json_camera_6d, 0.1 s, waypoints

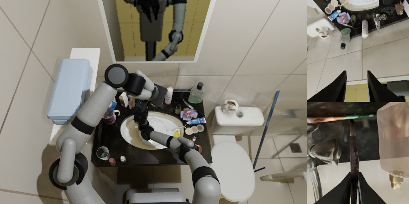R -86 0 1275, 0 -70 71, -99 -12 -12, 9. L 9 -24 759, 21 10 97, -90 -36 23, 28. Camera 1196, 1 -49 -87
{"right": {"position": [-0.086, 0.000, 1.275], "rotation": [-0.167, 0.703, 0.691, -0.986, -0.117, -0.119], "gripper": 0.009}, "left": {"position": [0.009, -0.024, 0.759], "rotation": [-0.374, 0.927, -0.010, -0.903, -0.361, 0.233], "gripper": 0.028}}

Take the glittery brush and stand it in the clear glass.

{"right": {"position": [-0.082, 0.015, 1.269], "rotation": [-0.162, 0.703, 0.693, -0.987, -0.116, -0.113], "gripper": 0.000}, "left": {"position": [0.010, -0.024, 0.759], "rotation": [-0.375, 0.927, -0.014, -0.902, -0.362, 0.236], "gripper": 0.030}}
